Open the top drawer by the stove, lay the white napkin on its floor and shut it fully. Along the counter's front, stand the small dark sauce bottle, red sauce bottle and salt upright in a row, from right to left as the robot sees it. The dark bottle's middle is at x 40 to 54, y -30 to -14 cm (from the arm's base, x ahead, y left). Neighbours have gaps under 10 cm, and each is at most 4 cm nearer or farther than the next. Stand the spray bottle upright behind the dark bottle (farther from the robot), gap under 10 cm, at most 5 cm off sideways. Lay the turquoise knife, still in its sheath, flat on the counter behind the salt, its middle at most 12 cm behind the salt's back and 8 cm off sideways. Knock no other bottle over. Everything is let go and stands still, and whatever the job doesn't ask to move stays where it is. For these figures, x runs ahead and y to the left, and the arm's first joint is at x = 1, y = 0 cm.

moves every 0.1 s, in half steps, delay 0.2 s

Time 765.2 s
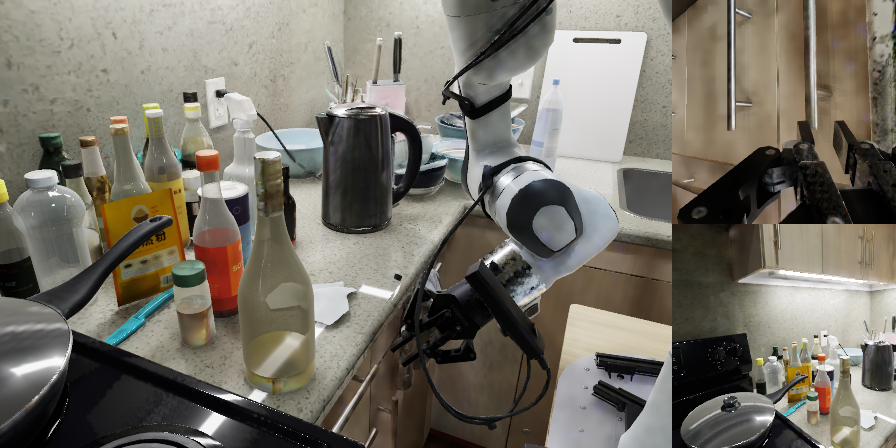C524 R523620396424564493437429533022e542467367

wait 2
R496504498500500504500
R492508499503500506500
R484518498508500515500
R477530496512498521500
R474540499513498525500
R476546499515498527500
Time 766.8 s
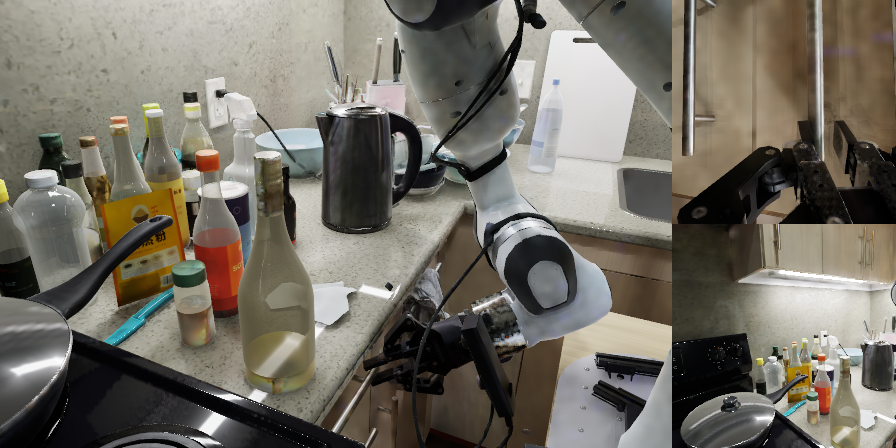C524 R512627395410543500458412522022e533486379

R510500497498500496479
R512496497495500492487
R525498489488500479487
R540498481482500466487
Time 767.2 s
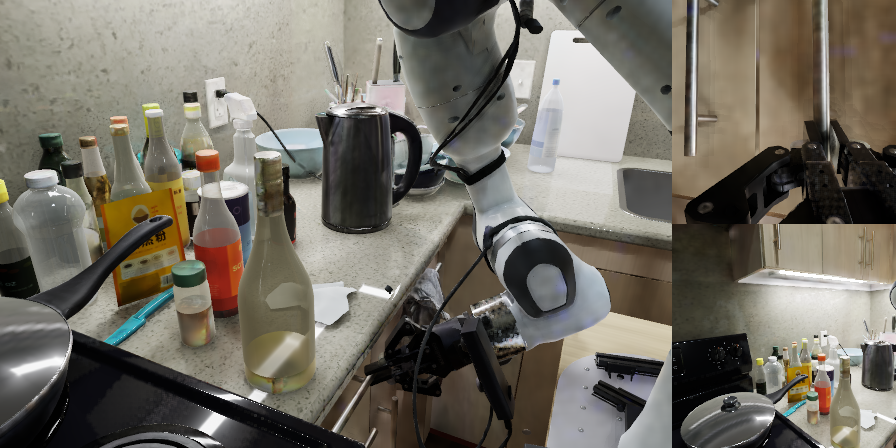C524 R512628395410543499458412522013e533486379

R555498474475500452490
R569500466470500443490
R584500459469500439490
R595500453469500439490
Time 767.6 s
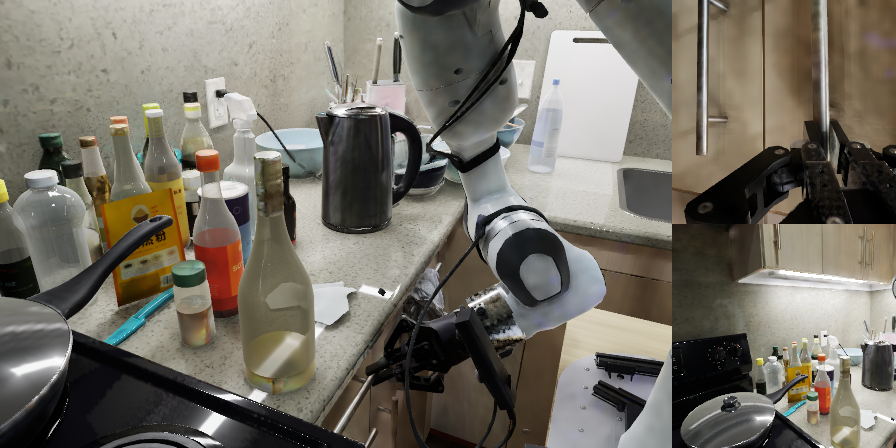C524 R513628395415552496449418527013e534481375

R611500446472502443490
R622500440472502447490
R614500443477502454490e535452472
R618500441479500458490e534460480
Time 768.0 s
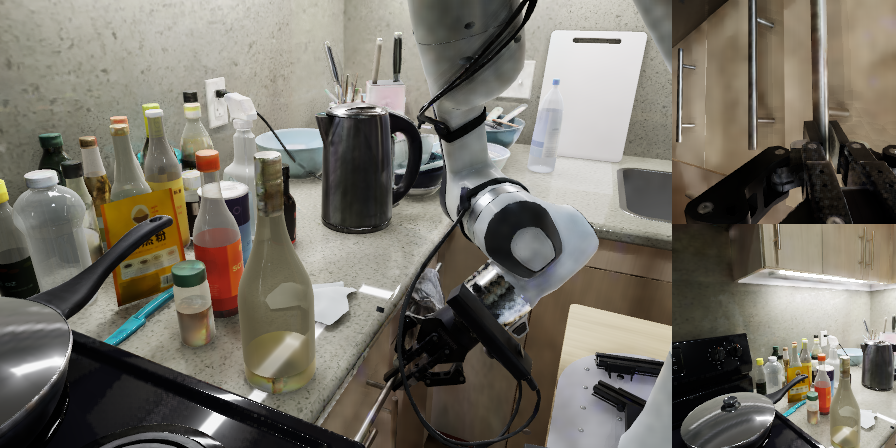C524 R521628391430570488431437536013e537472367

R618500443482500462490
R613500445482500464490
R607500448484500468490
R597500453487500469490
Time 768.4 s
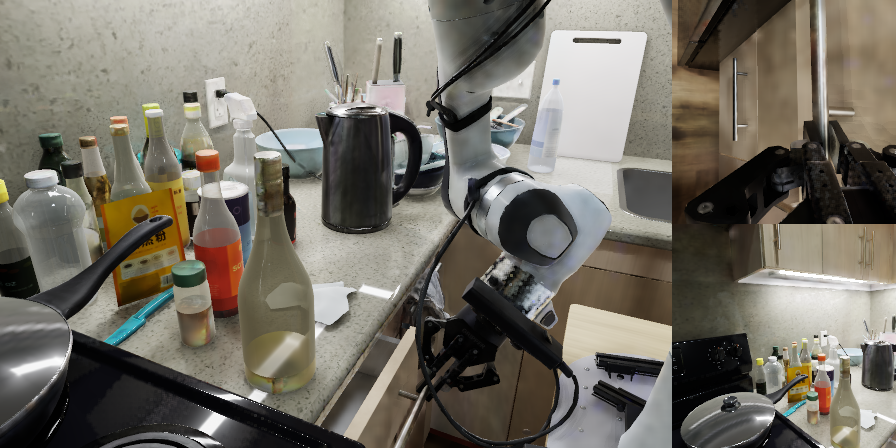C524 R533628385441579482423451540013e541467364

R588500458487500471490
R578500461489500473490
R571500466489500477490
R561500471492500479490
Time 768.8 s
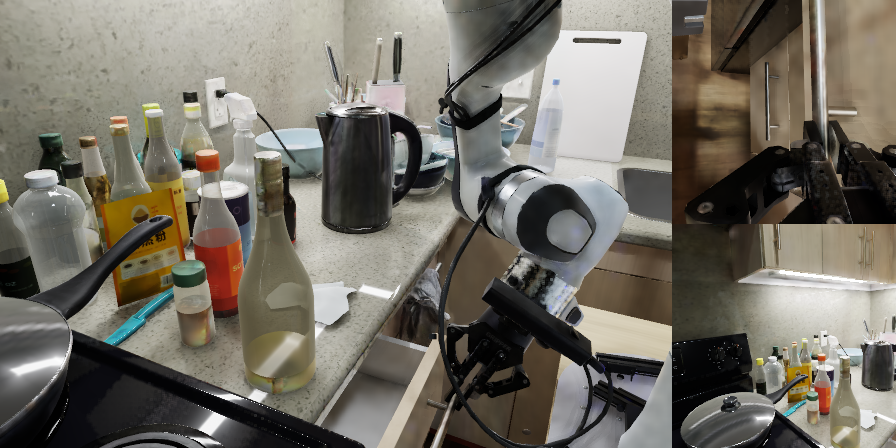C524 R541628381448582479419459542013e543465364

R557502472492500479490
R555502474492500479490
R557502474492500479490
R559502471492500479490
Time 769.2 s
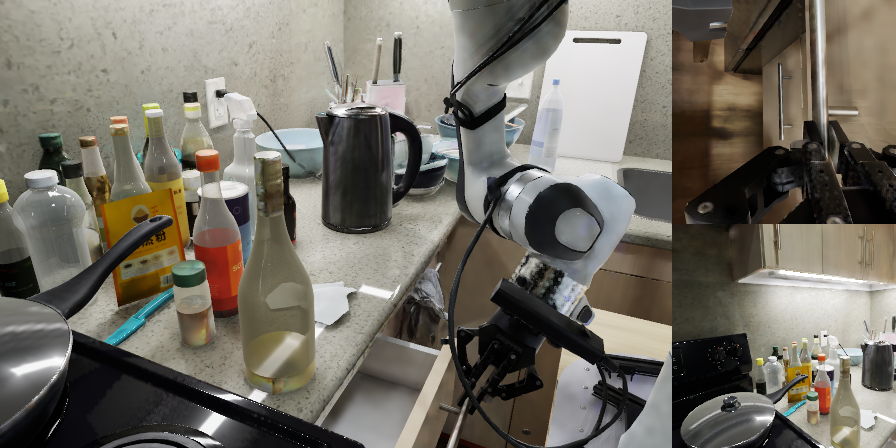C524 R545628379451584477418463543013e543464364

R557502472492500481490
R553502474492500481490e508492495
R548502477494500483490e508492495
R544502479494500483490
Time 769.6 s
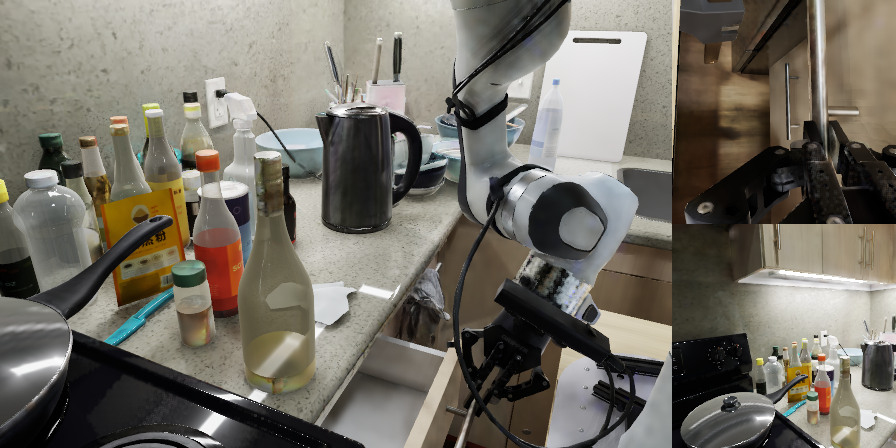C524 R547628378452585476417465544013e544464364

R540502481494500485490
R538502482494500485490
R538502482494500485490
R538502482494500485490
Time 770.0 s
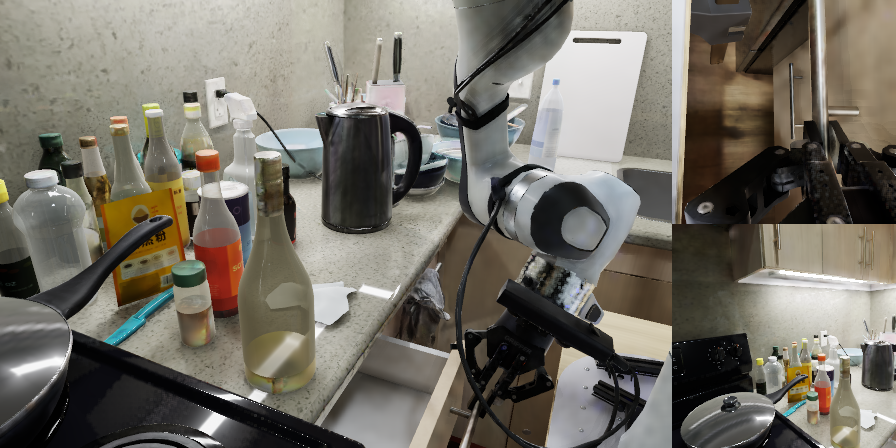C524 R548628377453585476417466544013e544464364

R538502482494500487490
R519500492497500492514
R500500500500500500508
R507488507500500500508
R514476515
R524444532
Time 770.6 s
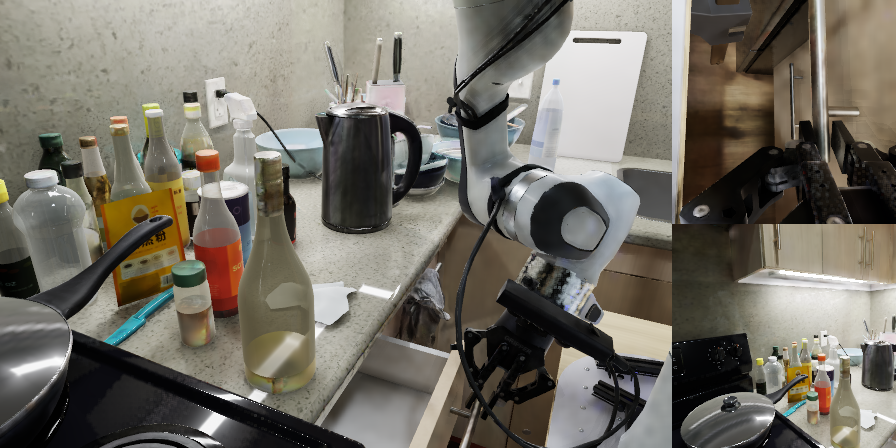C524 R548628377453585476417466544020e544463363

R534412549
R517378565502500498500
R497358569504502500500
R452360560506500501540
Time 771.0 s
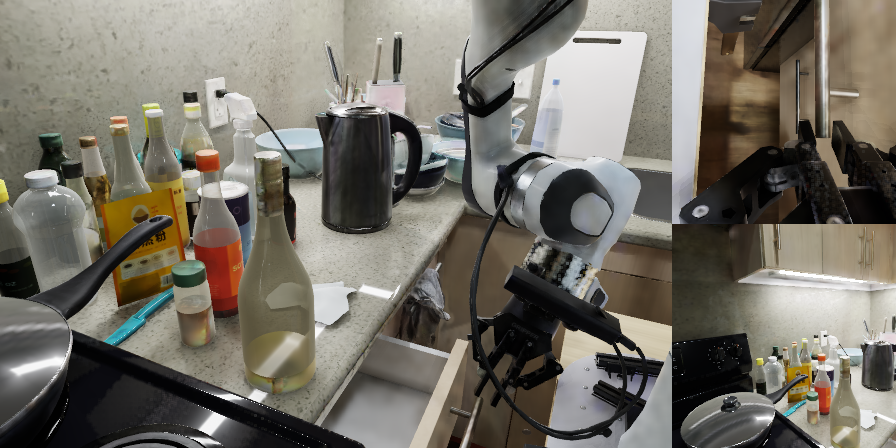C524 R553623382457586474414469541020e551459362

R411370550506498503540
R385392537509496505540
R391416530508496501540
R402436523506494495538
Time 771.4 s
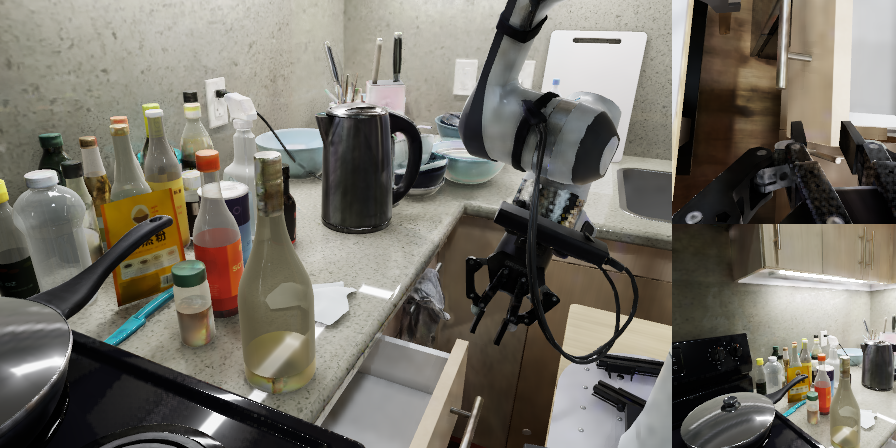C524 R548604395461588474412472538041e580447354

R429458516503496492529
R430468522505494487520
R426474526506492485511
R417474529506488483500
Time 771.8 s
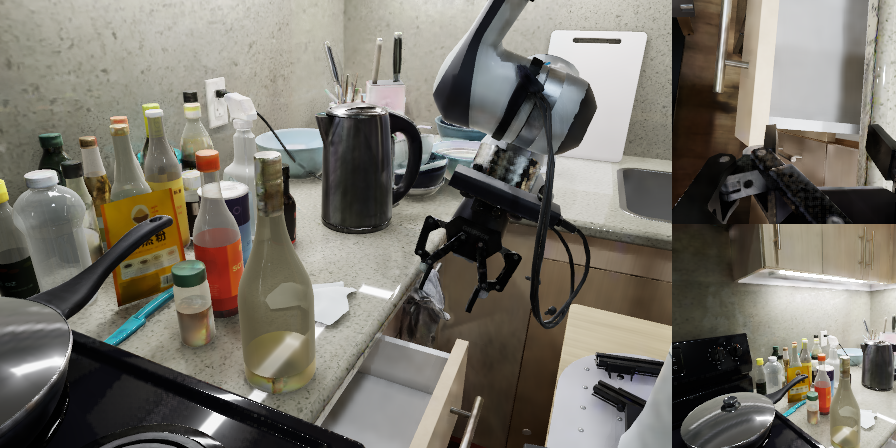C524 R537597398462589475410472534072e589445350

R432482526504490483500
R432490524504488481500
R430494522504486477500
R420494525503484475500
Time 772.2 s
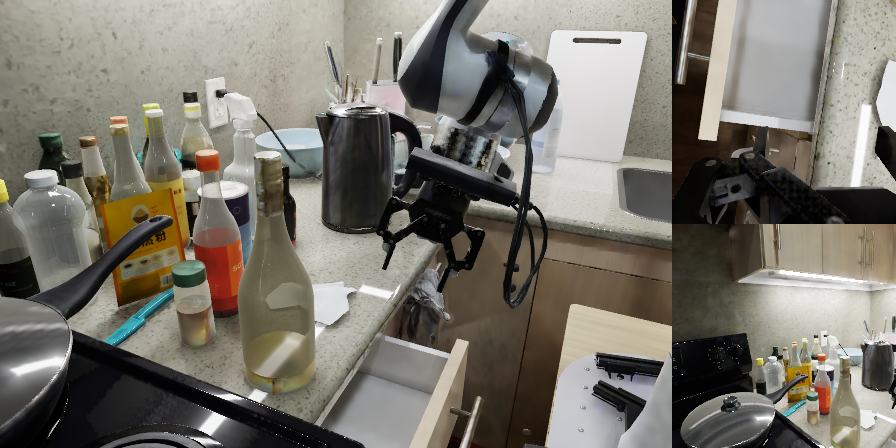C524 R525592402468592477408475529079e586445349

R432498520504488477500
R430502522504488477500
R428504522505486475500
R422502525505484473500
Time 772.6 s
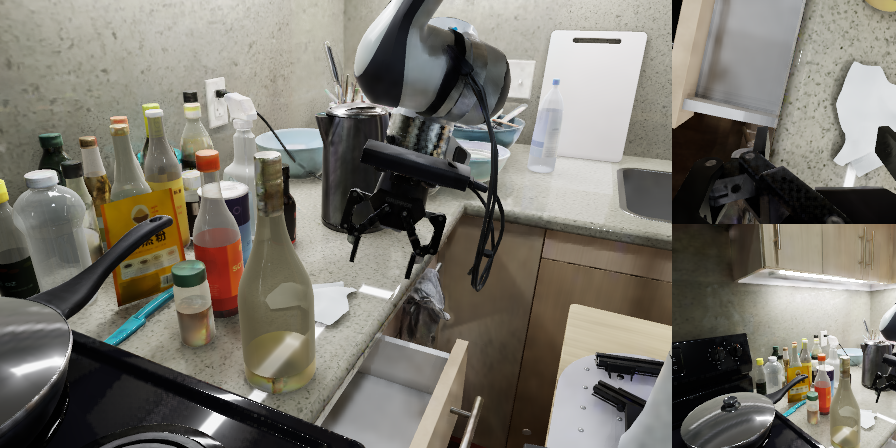C524 R513590406477595479404481521079e576446350

R434502521504486477500
R440504519504488477500
R452506517504490479500
R460504517504492481500
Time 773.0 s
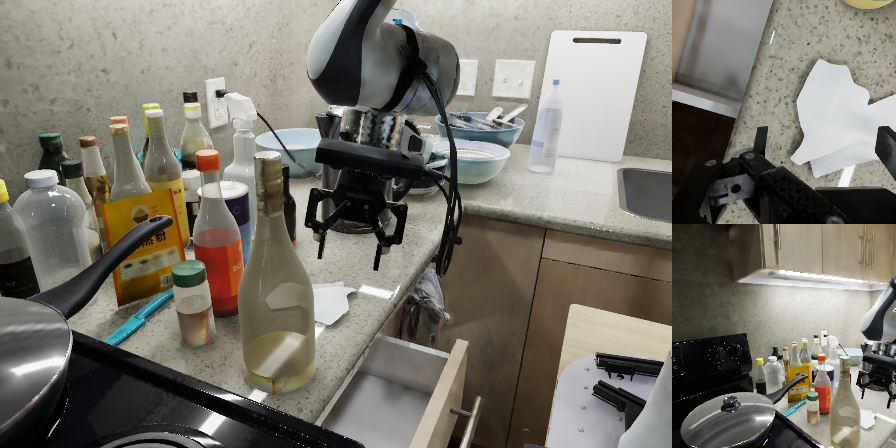C524 R503589408485597480402488514079e567448350

R465502514504494483500
R471500511502494484500
R479500508502496486500
R483500508503496488500
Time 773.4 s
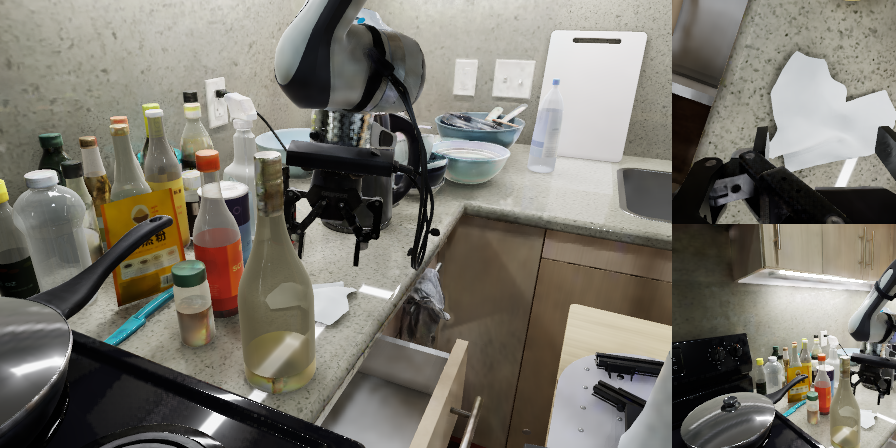C524 R496589410491598481401493509079e560451351

R485500506503496488500
R484500504501496488500
R482498504501496488500
R484498504503498488500
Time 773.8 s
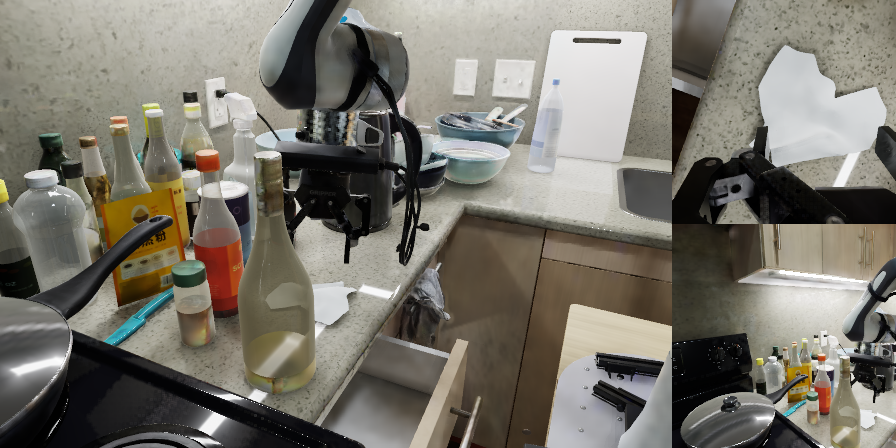C524 R493589411494598482400495507079e557452351

R490500503503498490500
R496500500501500490500
R502500498501500492500
R502500498501500492500
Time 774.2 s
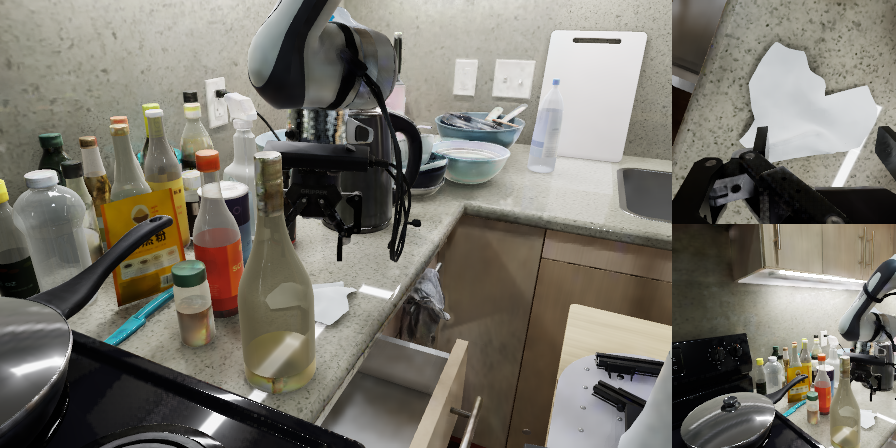C524 R491589412496598482400497506079e555453351

R504498498501500492500
R502498498501500494500
hold
hold
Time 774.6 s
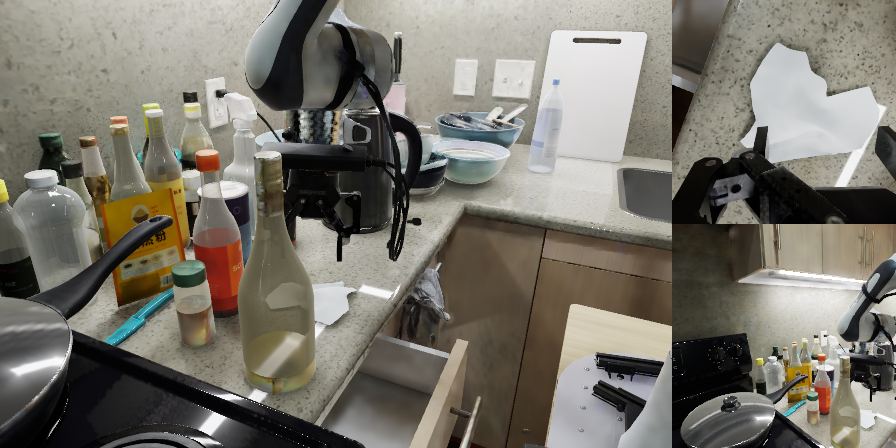C524 R491589412498598482400499506079e554453351

R504500504
R502500504
hold
hold
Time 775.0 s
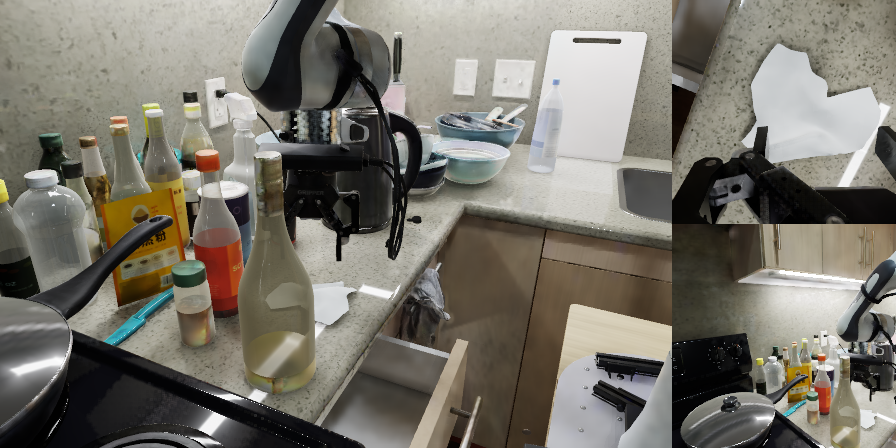C524 R491589412499599483400500506079e554453350

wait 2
R500510498
R500520500
R498542500
R494560501
R490570501
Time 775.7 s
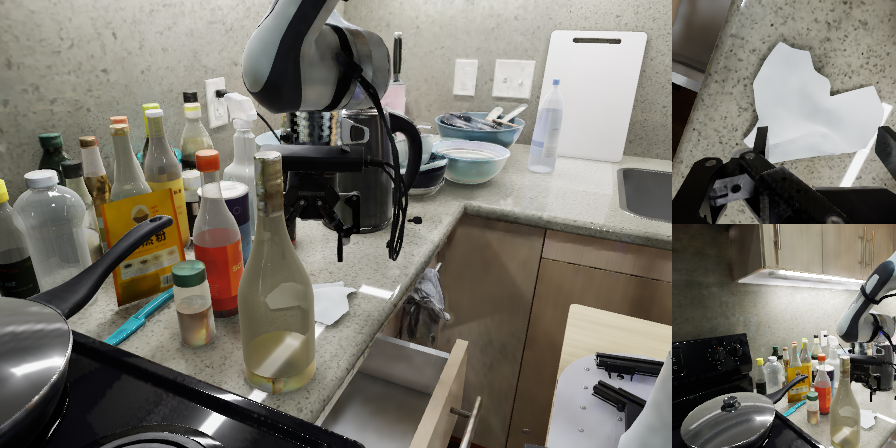C524 R491590412500598483400501506079e553454350

R486574504
R487564506
R489554507
R489536509501502506460
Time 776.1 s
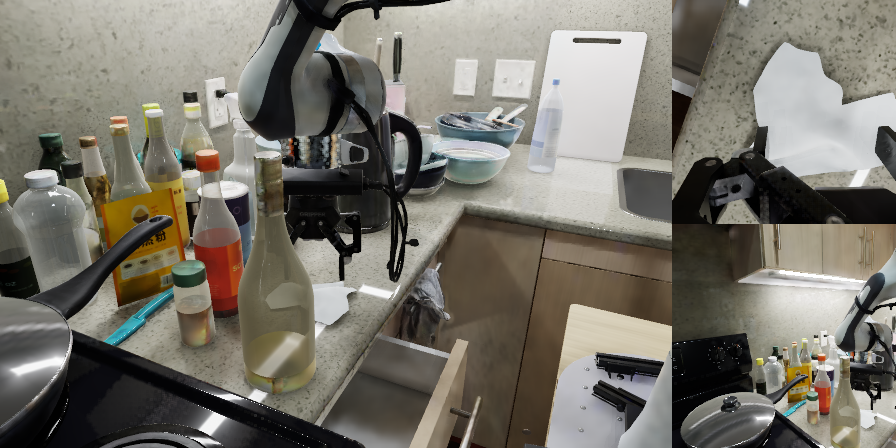C524 R492598411502598482400503506079e547457351

R489522509499502508460
R489510507499502508460
R489504507499500508460
R490502505499500508460
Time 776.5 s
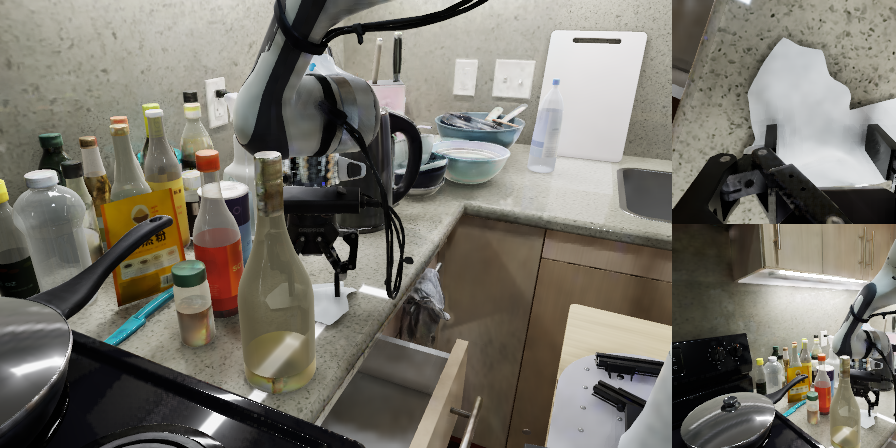C524 R492604411503598483400504506057e543460351

R490504503499500508460
R494504503501500508462
R496502502501500506471
R500492498500500502477
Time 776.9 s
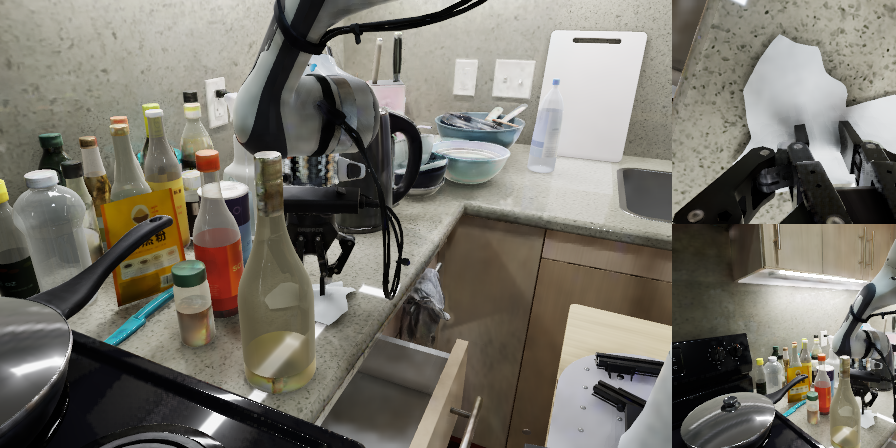C524 R491604412501598482400502506026e543460352

R504482496500500502479
R509454493500500502479
R513428491500500500479
R521406486
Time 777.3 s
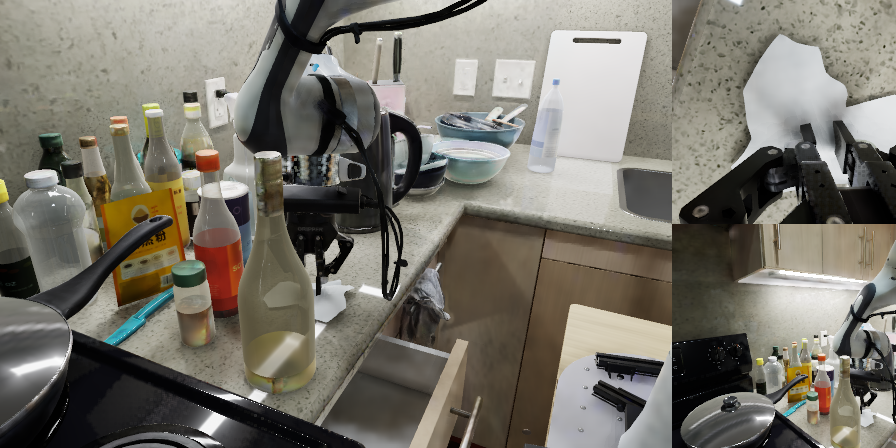C524 R490603412500598482400501506020e544460352

R528394479
R527418473
R525446471
R525474471
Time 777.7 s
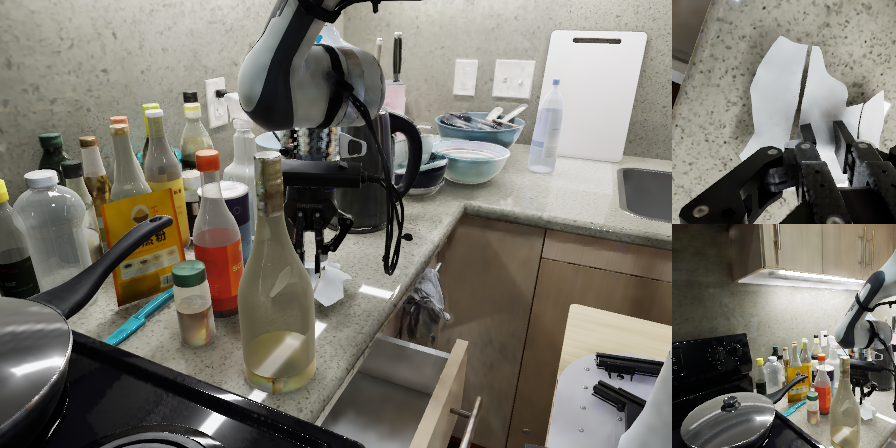C524 R490592414498599484400499505020e550456351

R523490475
R516494482
R509494489
R504494498
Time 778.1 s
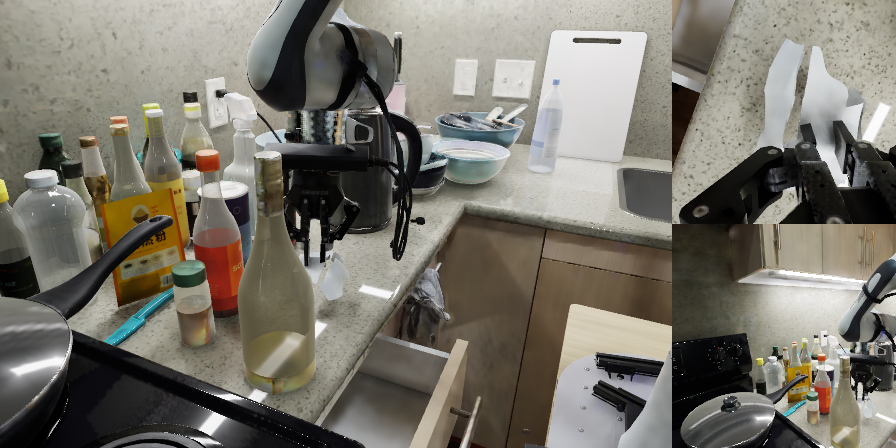C524 R493589411499598482400500506020e555453350

R500494502
R498496504
R498498504
hold
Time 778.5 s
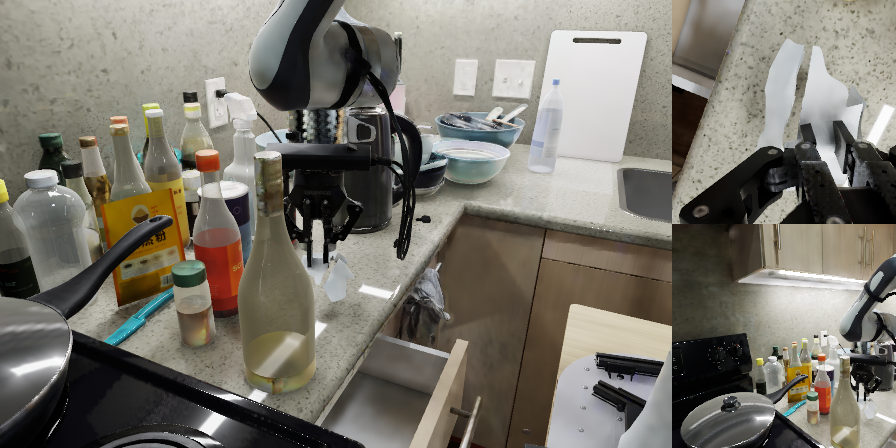C524 R493588410500598482400501506020e556452349

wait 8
R502502498500496502490
R508502495500490504490
R523506485499478510490
R536508476498468514490
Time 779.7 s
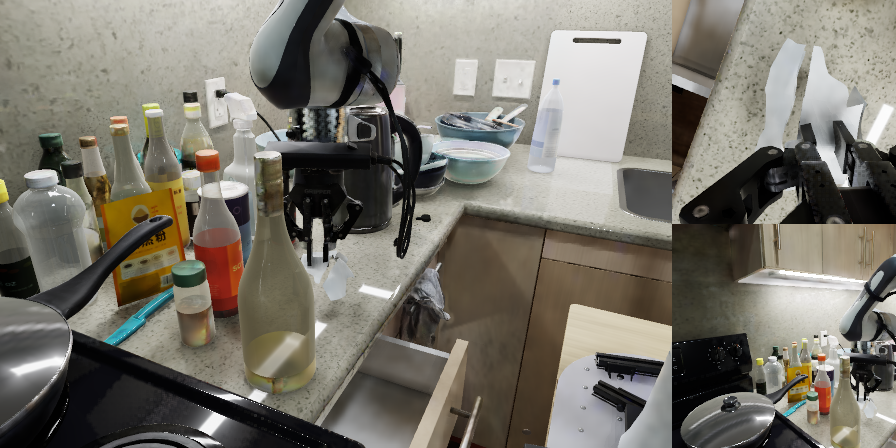C524 R493588410500598482400501506020e556452349

R549508466498460520490
R554506462499454526490
R556504458497452528490
R555502454497452530490
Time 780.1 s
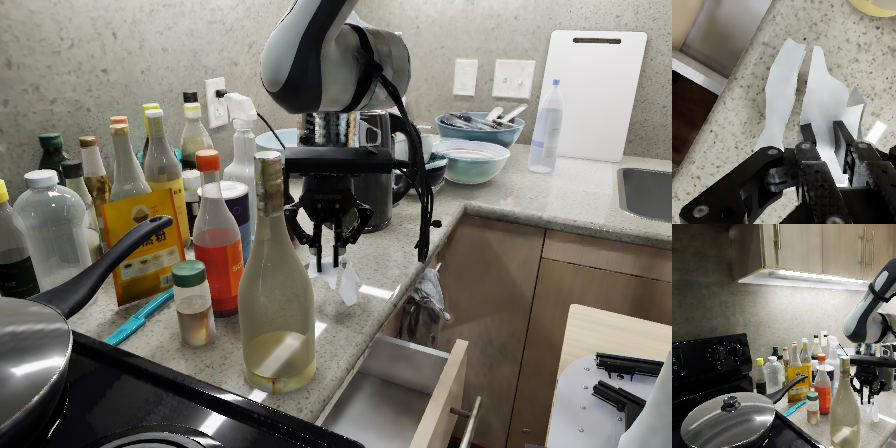C524 R498590408499598481401497490020e559451350

R551502452496452533490
R551502452498452532490
R551502454498452532490
R552502456498454532490
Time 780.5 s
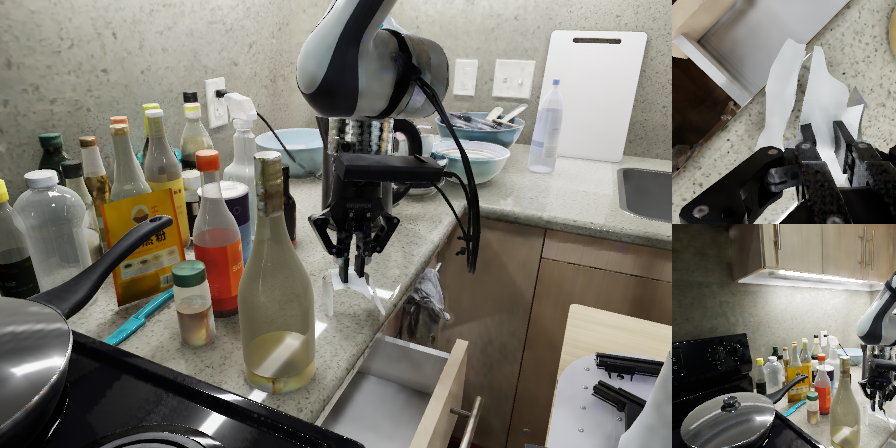C524 R507591401494597477409485462020e568448350

R552502456497454530490
R552502458499454530490
R550506460500454532490
R550508458500454532490
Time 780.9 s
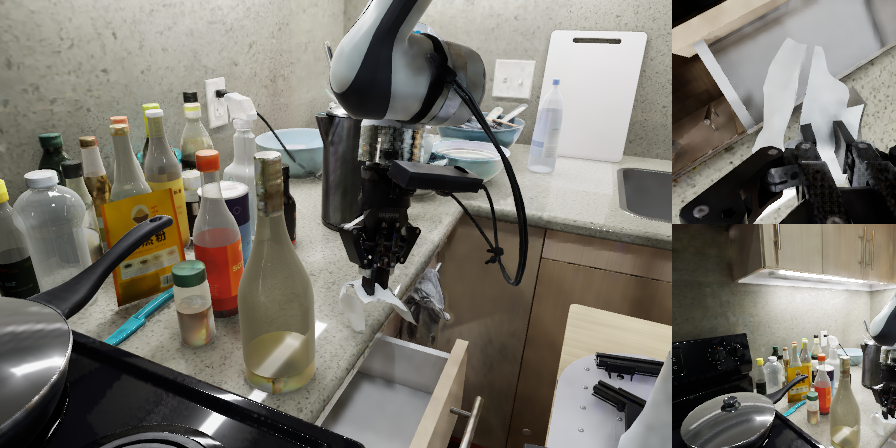C524 R514592396490595472422475443020e575446349

R546520457500456532490
R543530455499458530490
R527552455501468524490
R514570458502476520490
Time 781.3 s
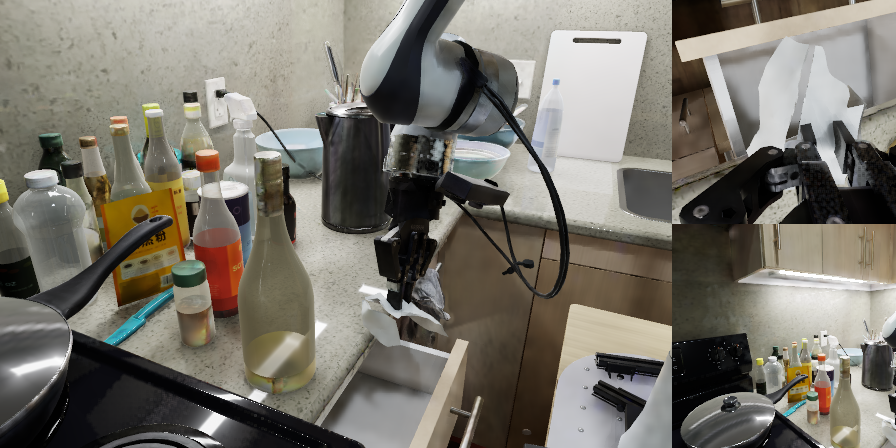C524 R522594389486593466443464426020e580446349

R507570471505484511490
R502586482508490503490
R496596486510496497490
R495590492510498495490
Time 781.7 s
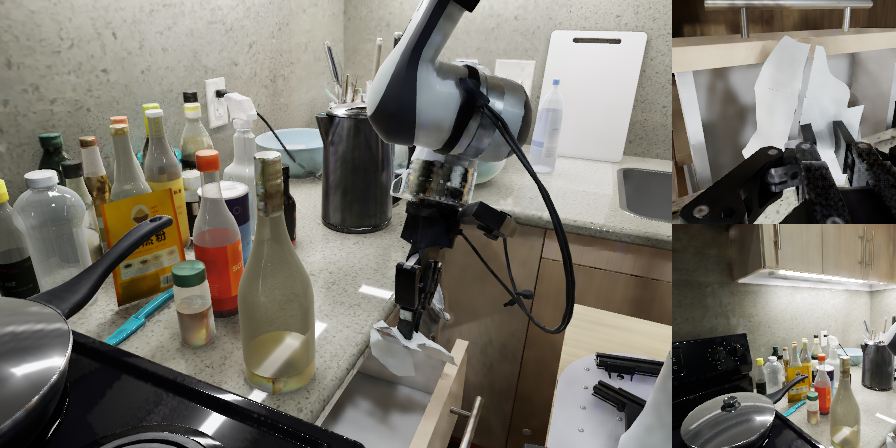C524 R523600381479590461457456421020e575447350

R493598495511498493490
R492604497511498493490
R494596501510498495490
R496602498509498493490
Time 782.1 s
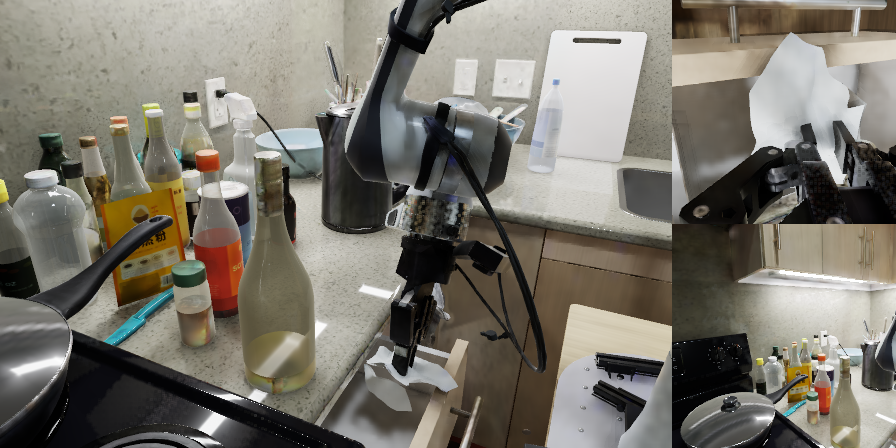C524 R521611375479589460458455421020e560451349

R495604494510500495490
R498584500508500495490
R502572504508500495490
R505562510508502497490
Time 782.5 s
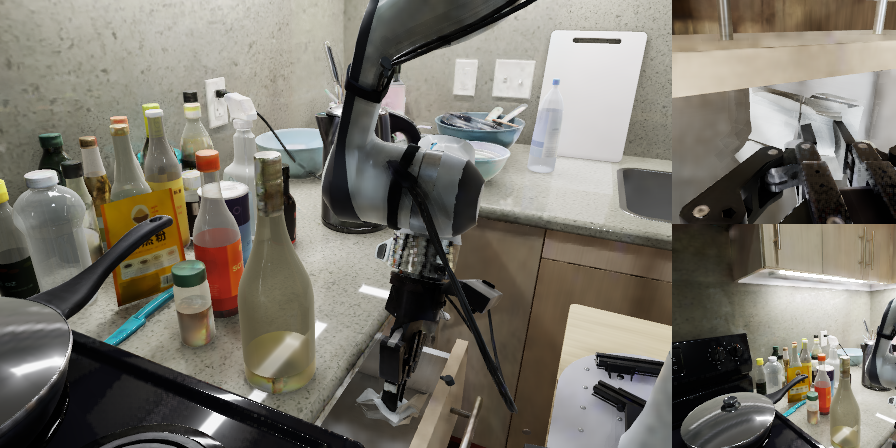C524 R518622371480590461459456420020e545458349

R505544511506504499528
R509532513506502499528
R510522515506502499528
R510516517506504499521
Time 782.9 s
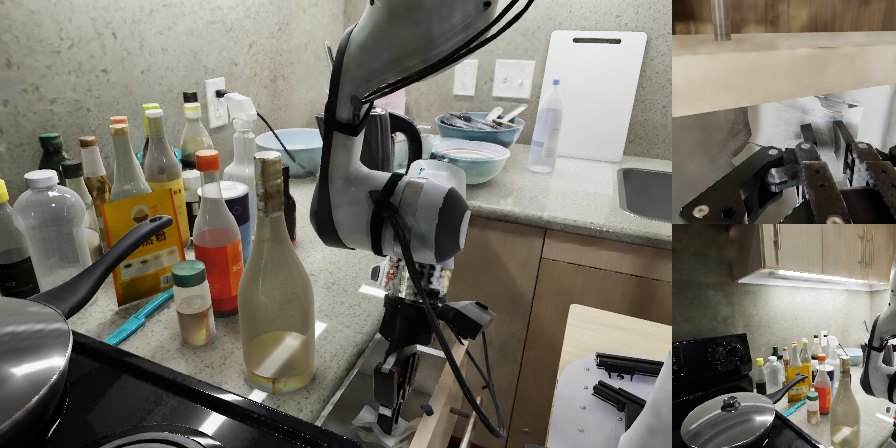C524 R517629370482591462459458419023e538464349

R510514515504504500512
R512514515
R513514513
R511510511
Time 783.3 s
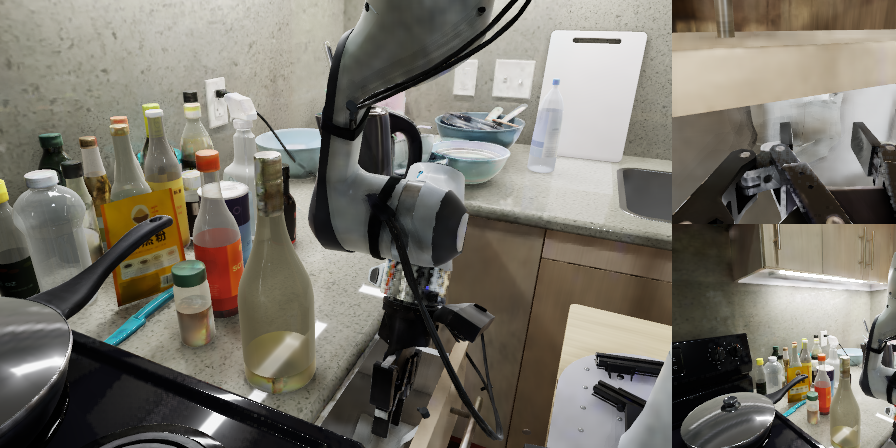C524 R517630371481591462458458419048e537465349

R507506507
R502502504
hold
hold
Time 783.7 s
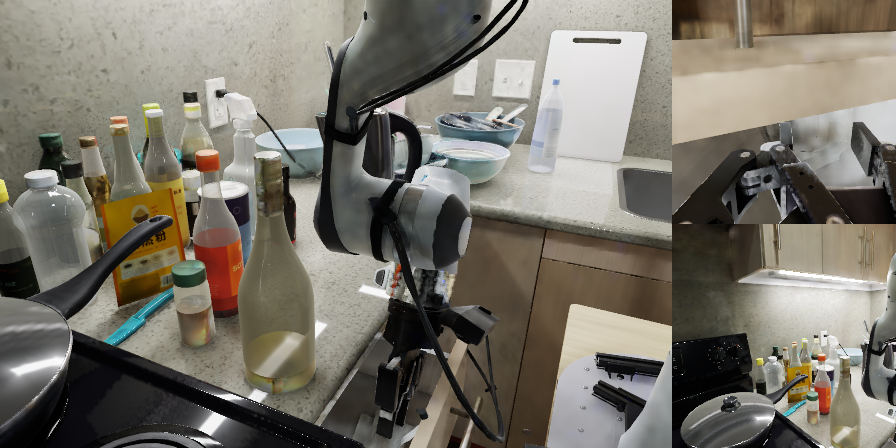C524 R518631372481591463457459419048e536466350

hold
R502488504
R503478508
R510448517
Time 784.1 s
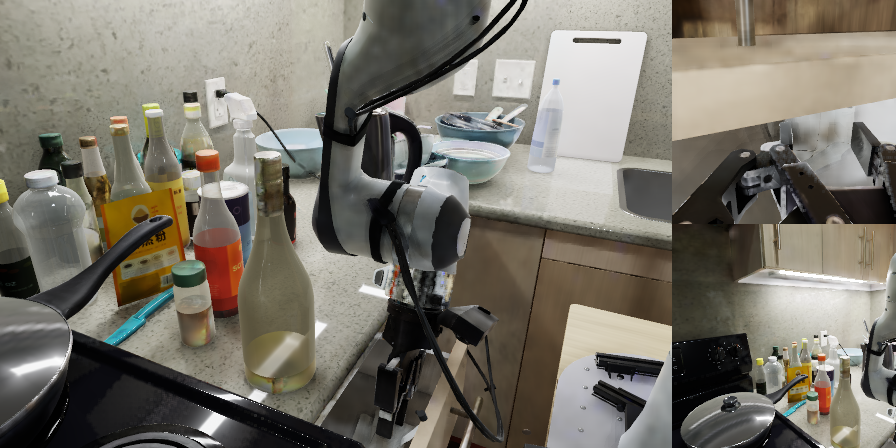C524 R518631372482591464458459419048e536465350

R515418527
R520388534
R524366532
R522370520
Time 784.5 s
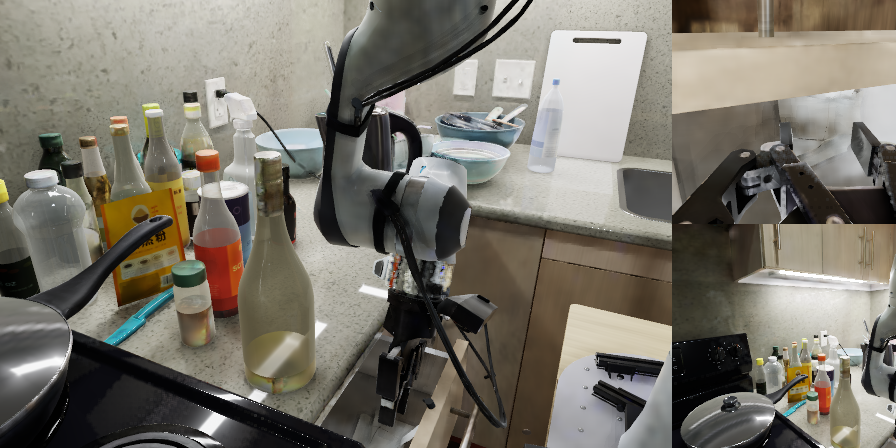C524 R519628377483592465458461418048e539463350

R521380506496504504500
R515406490496502504500
R514428482
R512454477
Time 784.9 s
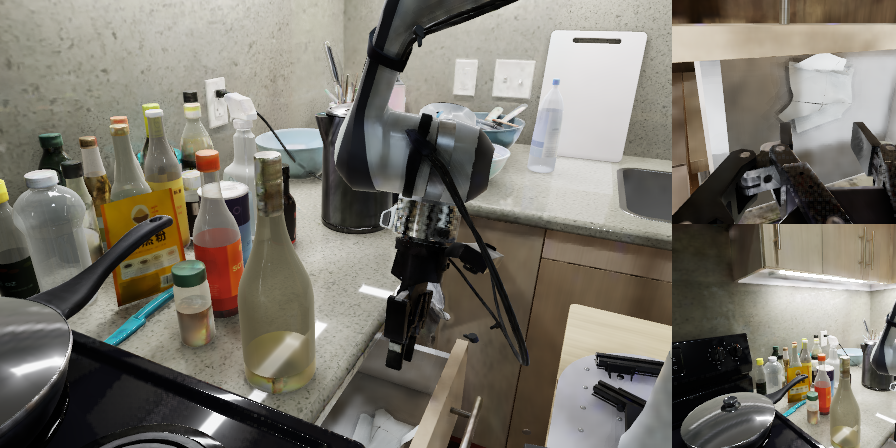C524 R522612385482592466458462418048e555453351

R509472475
R509484475
R510490477
R508492479
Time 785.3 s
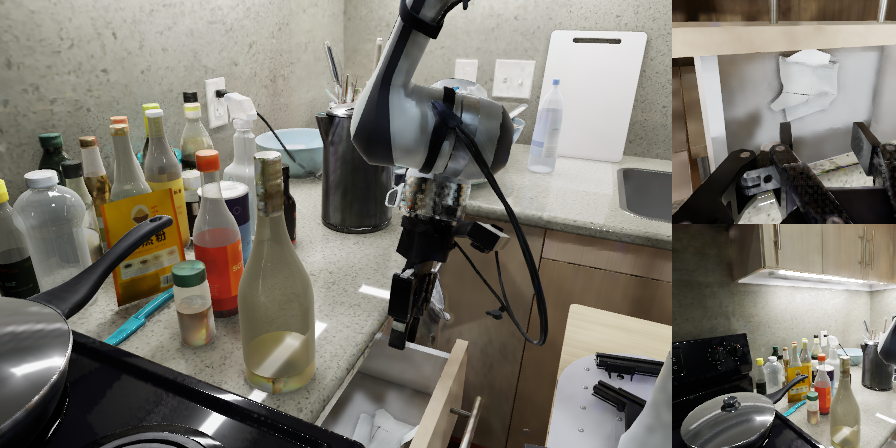C524 R522606385480592466458460418048e565449350

R508492481
R504490483
R503492490
R501494494
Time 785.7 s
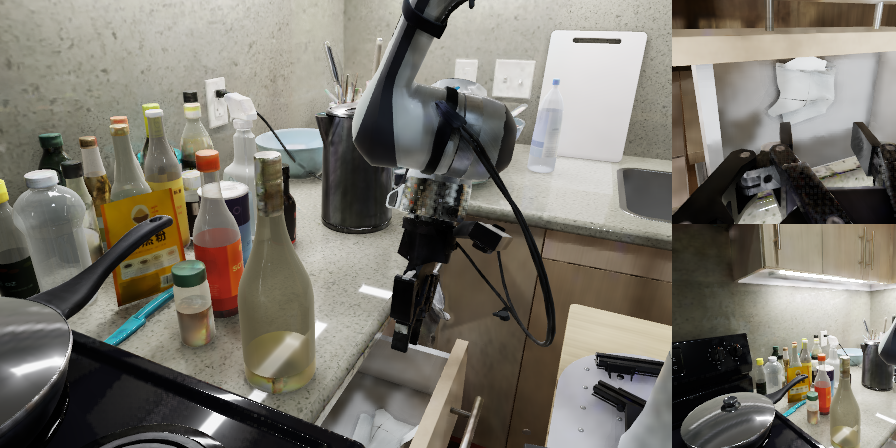C524 R523606383482592465458460418048e567448350

hold
hold
hold
hold
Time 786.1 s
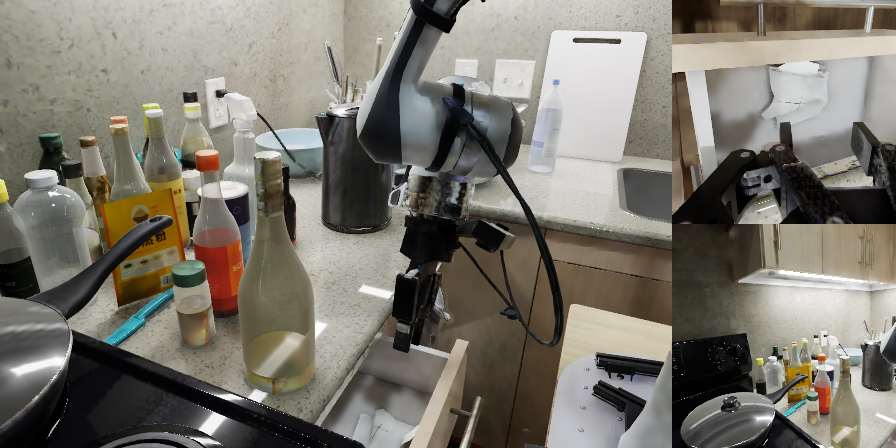C524 R523605382481591464458460419048e569448350

hold
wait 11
R514502498498500498460
R527502493494500497460
R554502482490502497460
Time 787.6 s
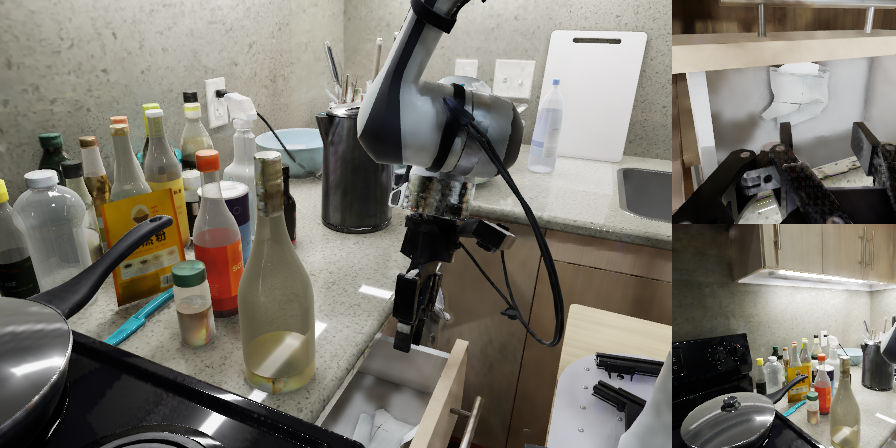C524 R524605382481592464458460419046e569448350

R577502471485502496463
R591500464482504498473
R592496458480504500483
R590492454478504502492
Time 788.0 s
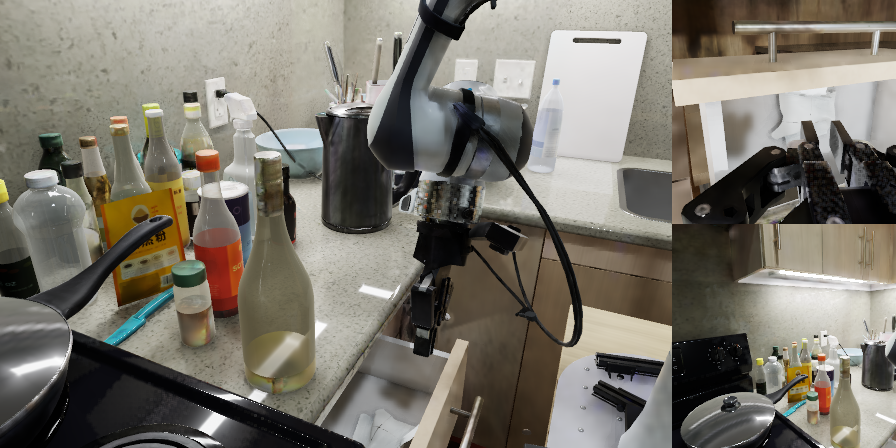C524 R531607381485591462457460419012e569448351

R585488450478504504500
R556484460483504508500
R550494458487502509500
R549506454489502511500
